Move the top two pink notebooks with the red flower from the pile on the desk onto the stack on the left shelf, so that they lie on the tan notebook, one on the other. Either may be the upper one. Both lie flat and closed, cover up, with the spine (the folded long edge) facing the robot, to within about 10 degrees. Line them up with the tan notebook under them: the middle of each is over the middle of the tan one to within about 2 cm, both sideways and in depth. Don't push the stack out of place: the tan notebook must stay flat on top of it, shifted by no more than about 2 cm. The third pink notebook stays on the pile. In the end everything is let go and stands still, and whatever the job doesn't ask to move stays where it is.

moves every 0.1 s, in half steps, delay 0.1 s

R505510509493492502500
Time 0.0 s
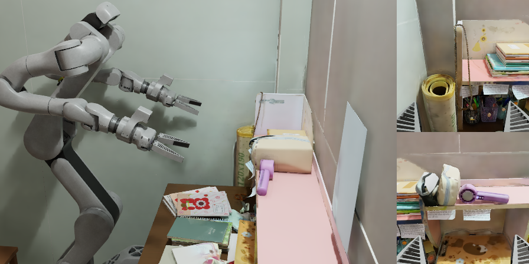C520 R488659624593534487486499401119e330612665 L501661757593535490489501401119e338609769

R511520519486482504500
R524542537474464507484
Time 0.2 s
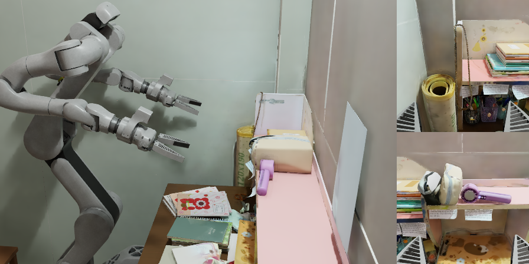C520 R489661626593535490491495400119e330615662 L501661757593535490489501401119e338609769

R534556553464450509484
R539560557460446511481
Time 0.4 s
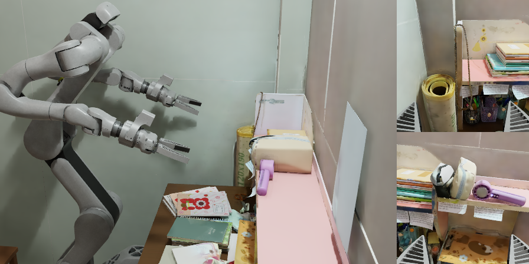C520 R492667631593538502509483402102e331620653 L501661757593535490489501401119e338609769

R539558557460448511489
R540558556460446511483
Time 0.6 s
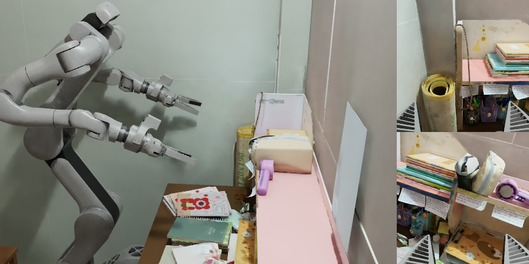C520 R495673638589543513528471408090e335626640 L501661757593535490489501401119e338609769

R540558553458446510488
R541556551458446510483
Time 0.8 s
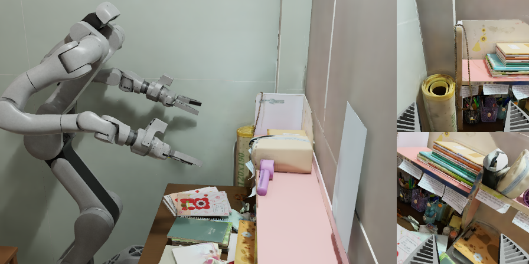C520 R498680643584549523545460420078e342631628 L501661757593535490489501401119e338609769

R540558556460446509489
R541556551459446506484
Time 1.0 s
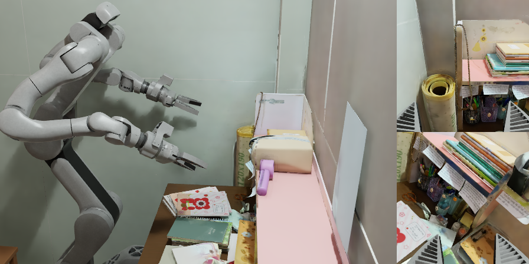C520 R501686649576556532561453437067e351634615 L501661757593535490489501401119e338609769

R542556550459444506489
R546554545459444503485
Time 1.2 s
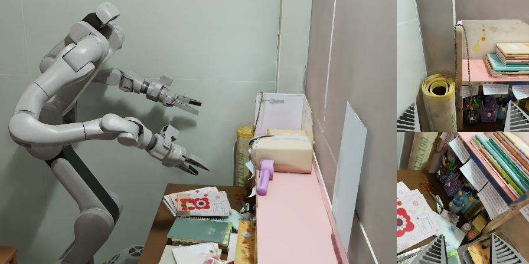C520 R504694656567563538574448456055e363636605 L501661757593535490489501401119e338609769

R551548539458444497491
R556544535461442494487
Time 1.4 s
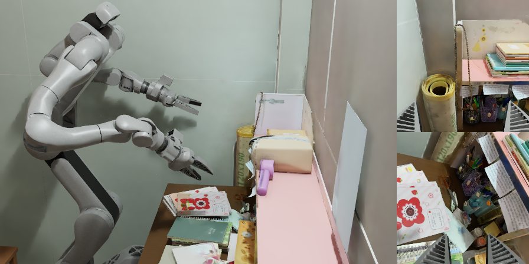C520 R506701661558569542581445479046e376636597 L501661757593535490489501401119e338609769

R563542533462442493491
R570536528463444488487
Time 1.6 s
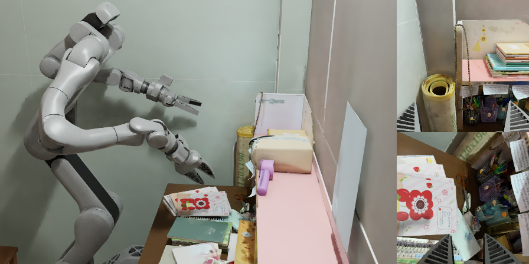C520 R509708666548575545583444504037e389637593 L501661757593535490489501401119e338609769

R573528528467444486492
R570530534471442485489
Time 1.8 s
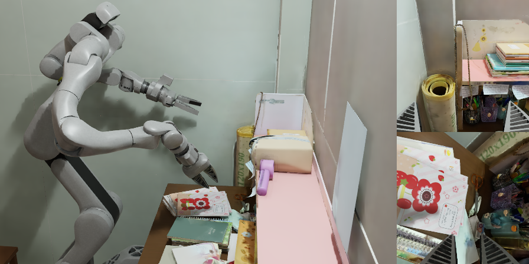C520 R514713669541579545578444528029e401639594 L501661757593535490489501401119e338609769

R569534538473440483493
R564538539474438484491
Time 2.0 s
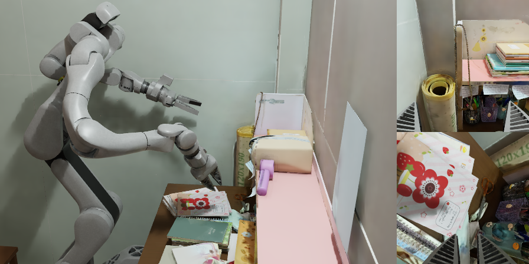C520 R519719673535582545567444549022e412641597 L501661757593535490489501401119e338609769

R563536540475438483494
R563534540478440482491
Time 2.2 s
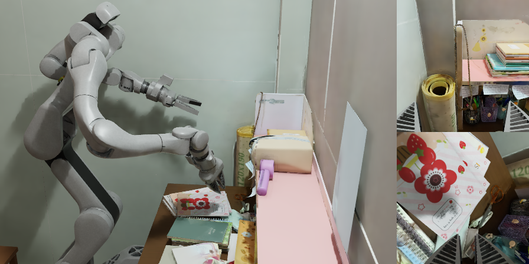C520 R523724677529585545551447568016e424642602 L501661757593535490489501401119e338609769

R558534542480440484494
R557536544479438485494
